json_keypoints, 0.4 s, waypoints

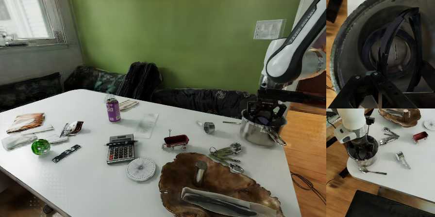R 442 -144 68, -1 0 -100, 87 50 -1, 60. Camera 237 572 434, 71 -56 -43, -63 -78 -2
{"arm": {"points": [442.9, -144.5, 188.1, 407.1, -164.2, 68.3, 477.0, -124.3, 67.9]}}

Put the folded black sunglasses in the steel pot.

{"arm": {"points": [444.2, -143.5, 167.5, 425.8, -153.3, 47.5, 461.3, -132.9, 47.4]}}
